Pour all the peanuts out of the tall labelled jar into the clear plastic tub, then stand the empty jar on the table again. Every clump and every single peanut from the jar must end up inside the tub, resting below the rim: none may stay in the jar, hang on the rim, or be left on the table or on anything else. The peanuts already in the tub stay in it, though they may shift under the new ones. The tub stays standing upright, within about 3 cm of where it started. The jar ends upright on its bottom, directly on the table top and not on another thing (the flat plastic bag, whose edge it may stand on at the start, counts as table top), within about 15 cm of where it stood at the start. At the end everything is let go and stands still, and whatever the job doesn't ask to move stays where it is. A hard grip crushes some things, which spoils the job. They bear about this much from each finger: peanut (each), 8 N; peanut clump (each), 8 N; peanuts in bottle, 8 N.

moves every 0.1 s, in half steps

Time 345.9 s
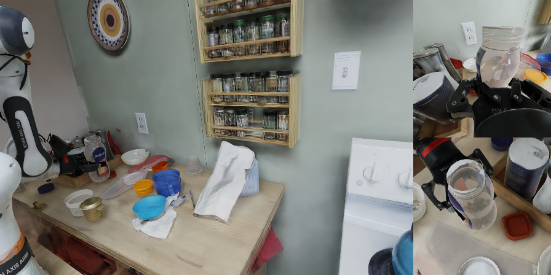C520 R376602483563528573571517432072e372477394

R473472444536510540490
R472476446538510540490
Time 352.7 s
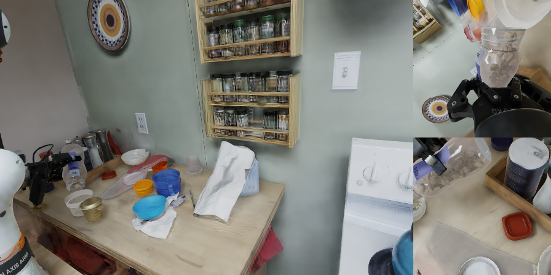C520 R362596468561521576441576526072e364474387

R521472477521504513490
R522472475523504513490
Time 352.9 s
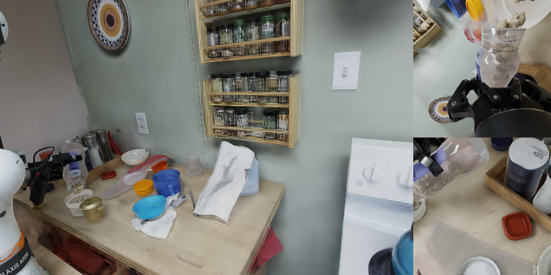C520 R363595467562519576439573531072e363473386

R523470471525504516490
R522468467528504517490
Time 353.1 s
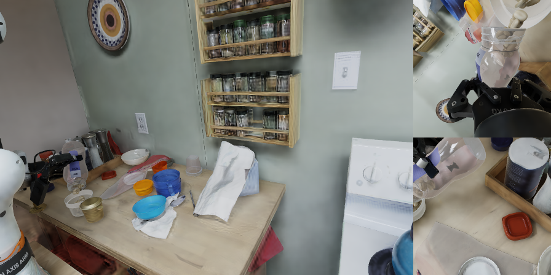C520 R365594466562517577436568536072e363473385

R523468465528504517490
R523470463527504516490
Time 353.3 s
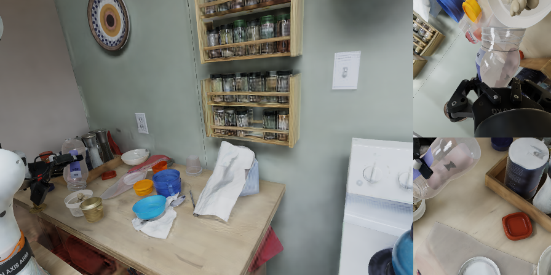C520 R366592464562515577433562541072e363472383

R523474465523504515490
R517478472516502511490
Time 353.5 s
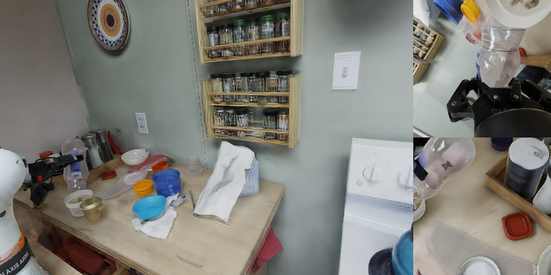C520 R367591463561513578431557545072e363471382

R517480472514502508490
R515482471514504508490
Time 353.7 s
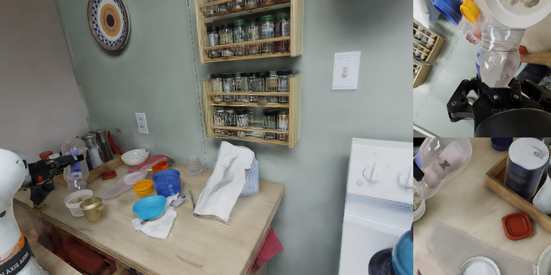C520 R368590462561512578429553547072e362471381

R517484472516504509490
R517484470516504509490
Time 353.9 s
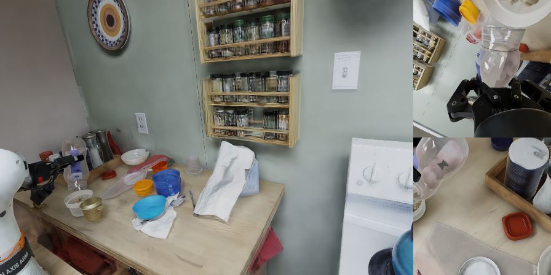C520 R369589461561511578428549549072e362471380

R515486471512504508490
R512488474509504505490
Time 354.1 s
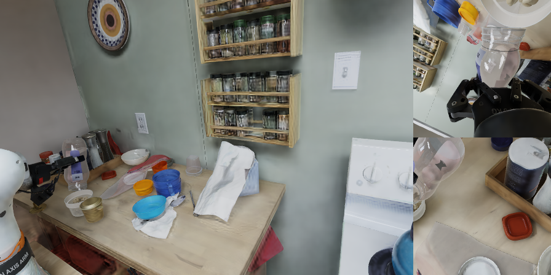C520 R369589460561510579427546551072e362471380

R508488479506502502490
R506488481
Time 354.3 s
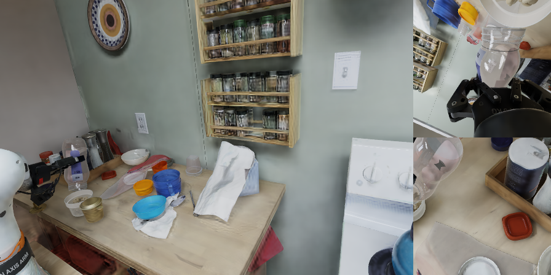C520 R370589460561510579427545551072e362471380

R505490483
R505490483
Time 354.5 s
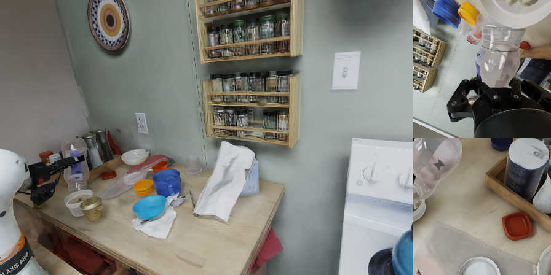C520 R370589460561509579427545551072e362471380

R505490485
R505492489
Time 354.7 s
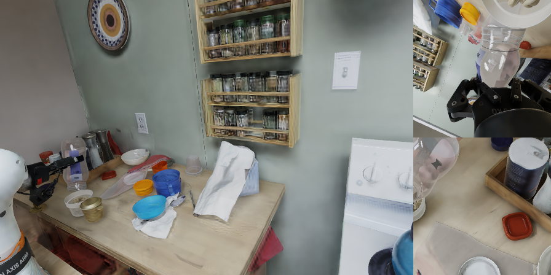C520 R370588458561509579427545552072e362470378

R504496495
hold
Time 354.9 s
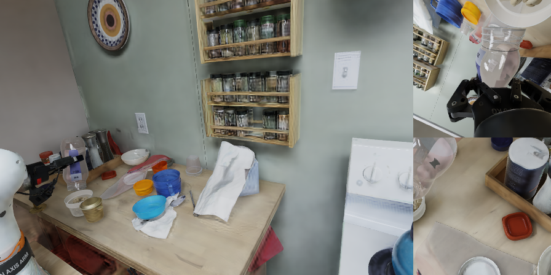C520 R370587458561508578427545552072e361470377

hold
R500504500
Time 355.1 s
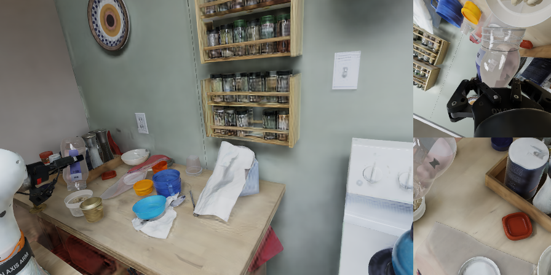C520 R370587458562508578428545552072e361470377

R499504502
R499504502
R499504502
R499504502
R499504502
R499504502
R499504502
R499504502
R499504502
R499504502
R499504502
R499504502
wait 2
R501498504489498488490
R500494508478496477490
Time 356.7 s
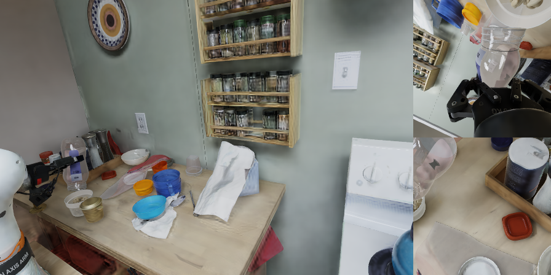C520 R370588458562509578428548551072e362470377

R502496513470492466490
R505494518466490459490
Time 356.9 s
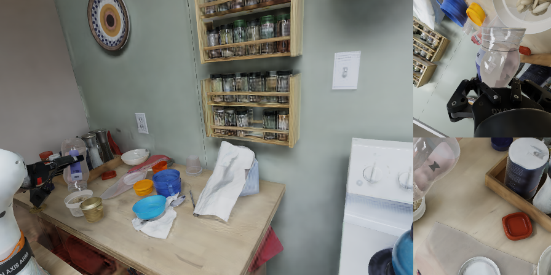C520 R371589458562511578432557546072e362470377

R506496521467488457490
R507500525465486456490
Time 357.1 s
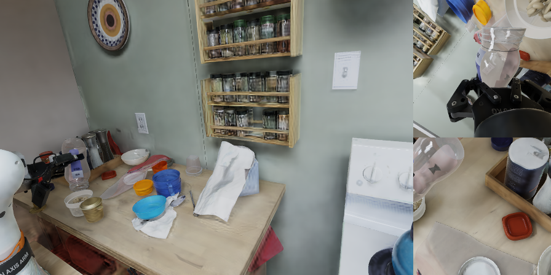C520 R371589459561511578437567539072e362470377

R507504525465486456490
R507508525463486456490
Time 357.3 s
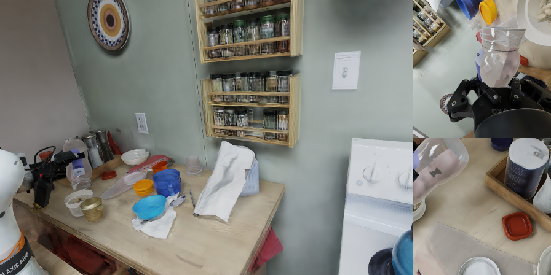C520 R372590460561512579444577531072e363470377

R507508525463486456490
R507512527463486456490
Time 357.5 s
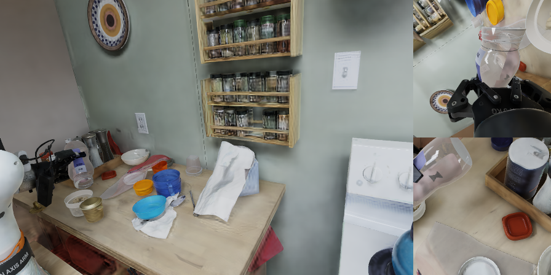C520 R372590461560513579452585523072e363470377

R507512527463486456490
R505514526463486456490
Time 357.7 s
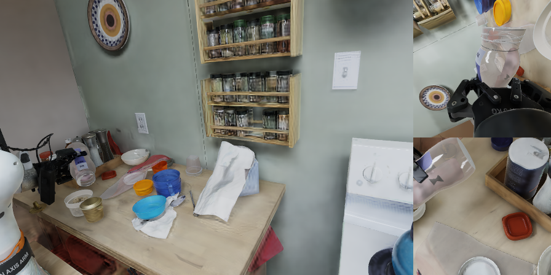C520 R373591462559514579461591513072e364470378

R505516526463486456490
R505518526463486456490
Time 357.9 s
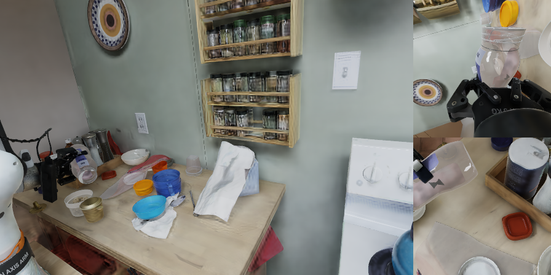C520 R373592463559514580468595506072e364470378

R505518526462486458490
R504520528462486458490
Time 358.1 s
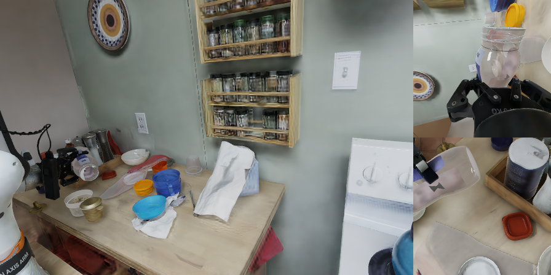C520 R374593465558516580481598494072e365470379

R504518528462486458490
R504518528462486458490
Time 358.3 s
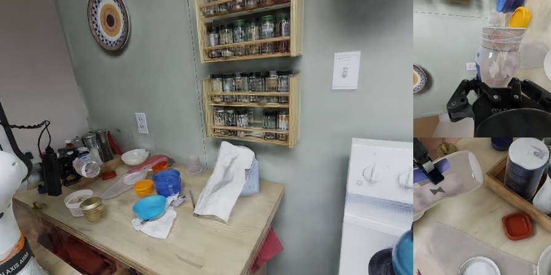C520 R374594466558517580491598485072e365470380

R504516528462488458490
R506516529462488458490
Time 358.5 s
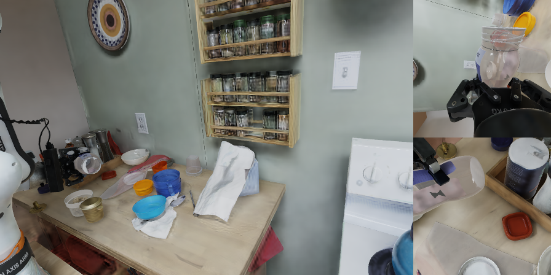C520 R375595467558519579502597476072e366471381

R504516528462486458490
R506516531462486458490
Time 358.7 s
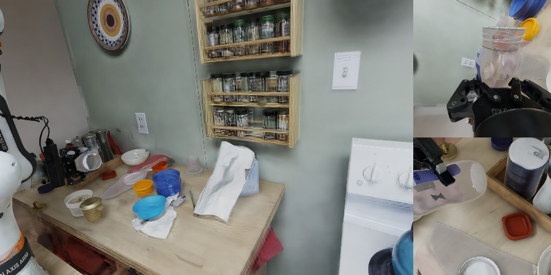C520 R375596469558520579513593467072e366471382

R506516529462486458490
R506516531462486458490
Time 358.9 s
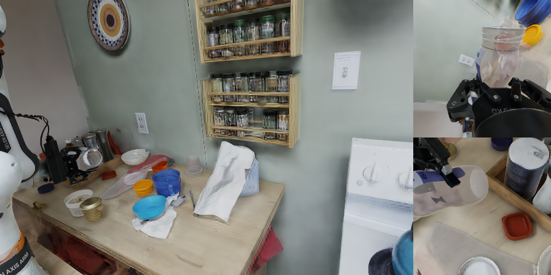C520 R376596470559521578523588459072e367471382

R504516530462486458490
R504516530462486458490
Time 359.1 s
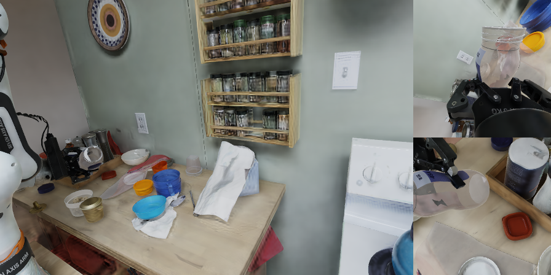C520 R377597471559522578533581452072e368471383

R504516530462486458490
R506516531464486458490
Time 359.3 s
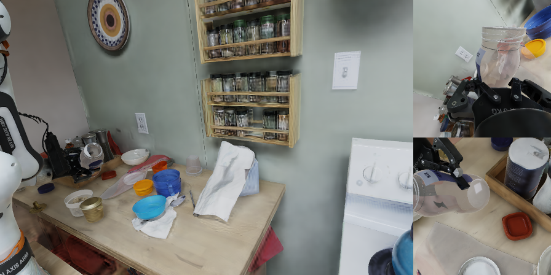C520 R377598473560523577543572445072e368472384

R506516531464486458490
R506516531462484458490
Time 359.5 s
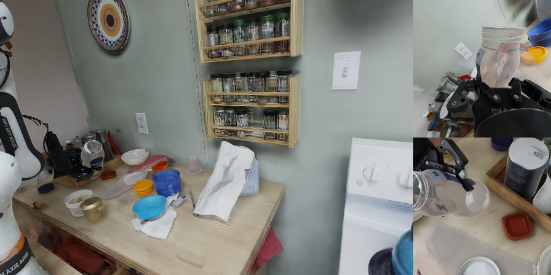C520 R378598474560524576551562440072e369472386

R504516530462484458490
R504516530462486460490
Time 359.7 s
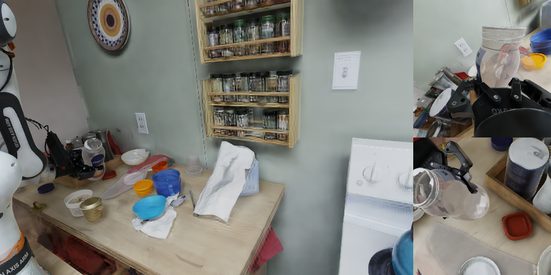C520 R379599476561525576559550437072e369473387

R503516532462486460490
R505516533462486460490
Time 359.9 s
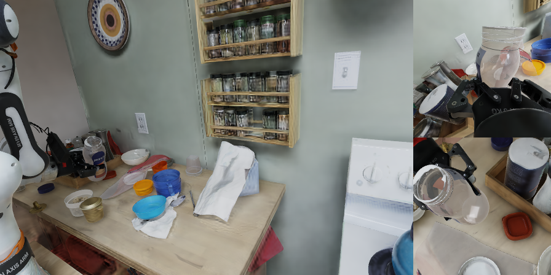C520 R379600477561526575565538434072e370473388

R506516535464486458490
R506518535464486458490
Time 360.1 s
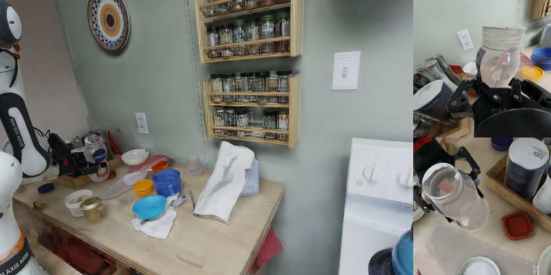C520 R380600479562526574570525433072e370474389

R508530544466486461490
R506536550469488464490
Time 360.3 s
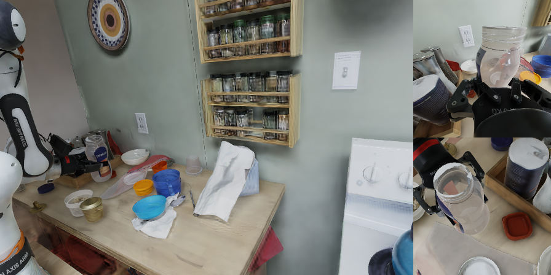C520 R381601481563527573573512433072e371475392

R505536545477490472490
R501538538486492483490
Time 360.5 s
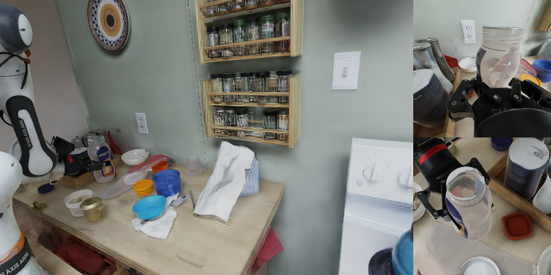C520 R382604484564528572574503433072e372477395

R497538530495492490490
R497534524498494491490
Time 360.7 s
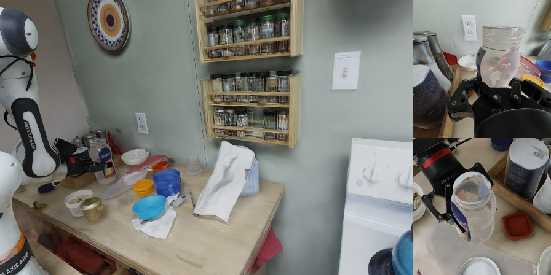C520 R383607485563529572575501433072e373479397

R496528520500494492490
R494522519502494494490
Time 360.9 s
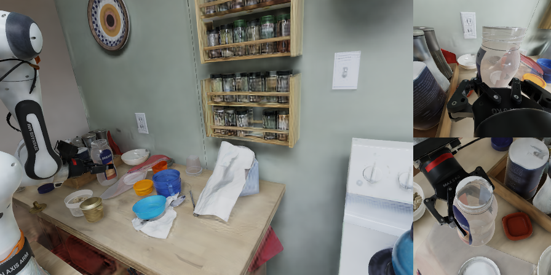C520 R383609486564529571575500433072e374481400

R493520517504494495490
R493516517504494495490
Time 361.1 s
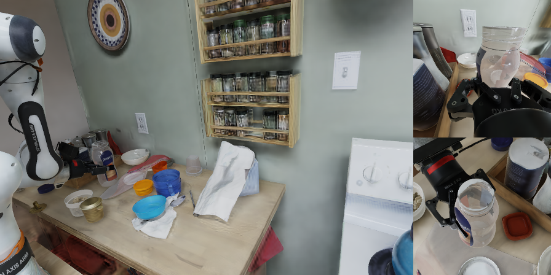C520 R383610486564529571575500433072e374482401

R492518514504494495490
R490514512504494495490
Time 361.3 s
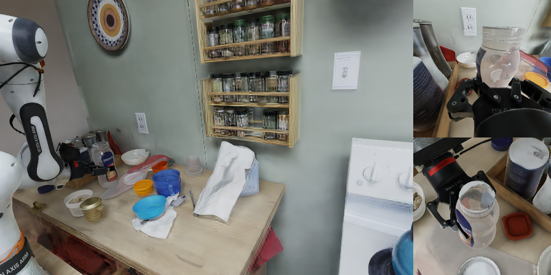C520 R383612487564530571575499433072e375483402

R490508512506494495490
R491504510506494495490
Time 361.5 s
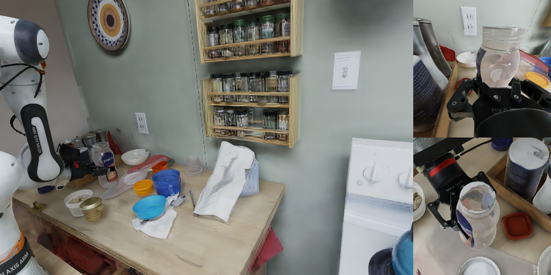C520 R383612487564529571575499433072e375483403

R491504510506494495490
R491504508505494497490
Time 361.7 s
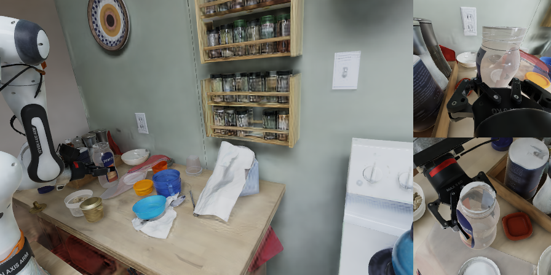C520 R383612487564529571575499433072e375483403

R491504508505494497490
R492504506503496497490
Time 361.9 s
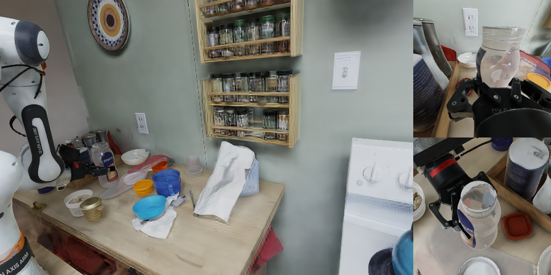C520 R383612488563527573576499435072e374484404

R493504504
R495504503
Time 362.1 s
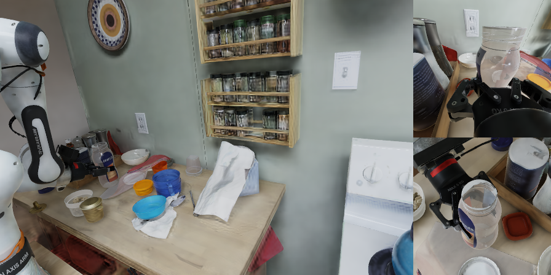C520 R382612488563526573576498435072e373484404

R498504501
R498504499
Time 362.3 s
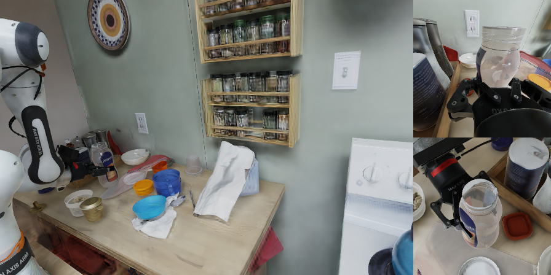C520 R382612488563526573576498435072e373484405

R501504498
R501504498
R501504498
R501504498
R501504498
R499504498
R499504498
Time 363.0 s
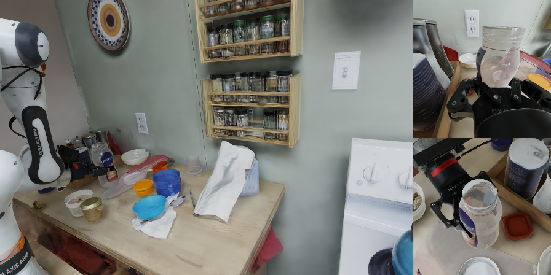C520 R382612488563526573576499435072e373484405

R499504498499500502516
R499504498499500502516
